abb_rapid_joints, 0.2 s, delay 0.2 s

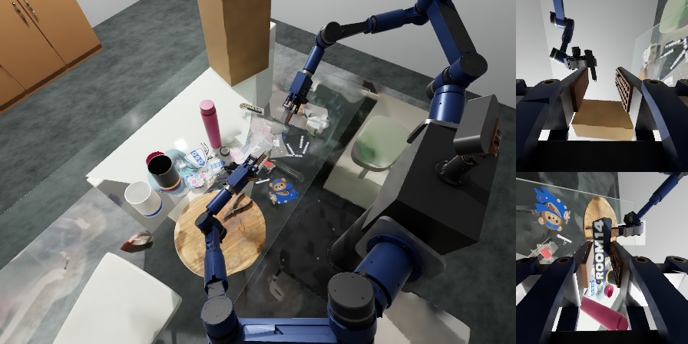R joints 9 31 -92 -26 -50 37, 462 -90 299, -3 82 -58, 17 57 80, 19. L joints 29 51 -70 -26 -66 44, 466 63 249, -8 -99 8, -2 -8 -100, 32. Camera 169 532 1066, 28 -42 -86, -83 -56 0
T_ROB_R: MoveAbsJ [9.1,31.1,-92.3,-25.9,-50.3,37.0], vmax, fine, tool0;
T_ROB_R: g_MoveTo 19.1;
T_ROB_L: MoveAbsJ [29.2,50.5,-69.7,-26.2,-65.6,43.9], vmax, fine, tool0;
T_ROB_L: g_MoveTo 32.0;

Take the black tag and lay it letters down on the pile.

T_ROB_R: MoveAbsJ [8.4,29.7,-94.5,-20.3,-45.9,34.8], vmax, fine, tool0;
T_ROB_R: g_MoveTo 13.5;
T_ROB_L: MoveAbsJ [32.8,61.8,-70.5,-47.8,-65.1,53.9], vmax, fine, tool0;
T_ROB_L: g_MoveTo 33.5;
